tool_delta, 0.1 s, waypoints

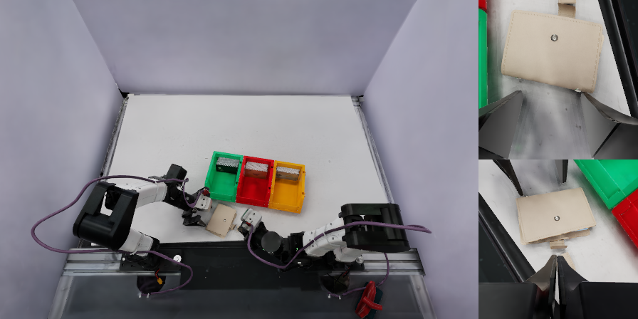R 10 905 265, -75 36 56, 59 -1 81, 0. L -113 933 324, 80 58 -18, -21 -2 -98, 67. Camera 957, 0 86 52, 100 -1 0

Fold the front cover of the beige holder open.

R500500500500501501500 L506500505502499503499
